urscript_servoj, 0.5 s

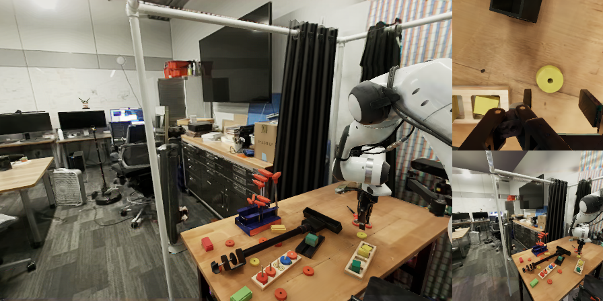R joints -35 43 -25 -109 30 146 101, 303 -535 60, 0 0 -100, 0 -100 0, 51. Camera 125 468 606, 69 -69 -24, -71 -70 -2
servoj([-0.6063, 0.7549, -0.4395, -1.9088, 0.5304, 2.5546, 1.7585])
rq_move(98)

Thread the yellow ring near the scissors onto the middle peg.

servoj([-0.6368, 0.8422, -0.3970, -1.8622, 0.5617, 2.5982, 1.7443])
rq_move(97)
